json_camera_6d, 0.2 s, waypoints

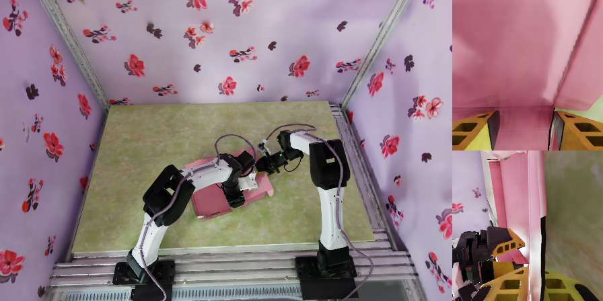R 114 89 1060, -86 48 19, 40 38 84, 2. L 33 187 1030, 13 59 80, 34 73 -59, 45. Camera 986, 1 -55 -84
{"right": {"position": [0.114, 0.089, 1.060], "rotation": [-0.328, -0.792, 0.514, 0.399, 0.377, 0.836], "gripper": 0.002}, "left": {"position": [0.033, 0.187, 1.030], "rotation": [0.933, -0.346, 0.101, 0.336, 0.732, -0.592], "gripper": 0.045}}

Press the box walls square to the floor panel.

{"right": {"position": [0.114, 0.089, 1.060], "rotation": [-0.324, -0.795, 0.513, 0.404, 0.375, 0.835], "gripper": 0.000}, "left": {"position": [0.035, 0.183, 1.024], "rotation": [0.937, -0.336, 0.099, 0.326, 0.736, -0.594], "gripper": 0.046}}
